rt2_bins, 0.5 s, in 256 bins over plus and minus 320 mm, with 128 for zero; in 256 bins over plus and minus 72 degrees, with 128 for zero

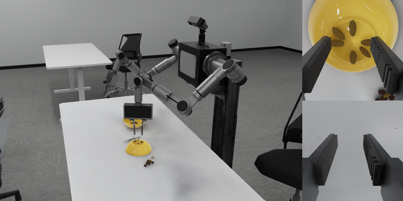R 547 -388 153, 42 0 -91, -1 -100 0, 24. L 476 182 100, 1 -1 -100, -92 38 -1, 37. Camera 940 1680 869, -32 -88 -34, -94 34 0

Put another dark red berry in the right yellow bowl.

0 128 128 128 128 128 128 185 138 188 112 127 129 129 152
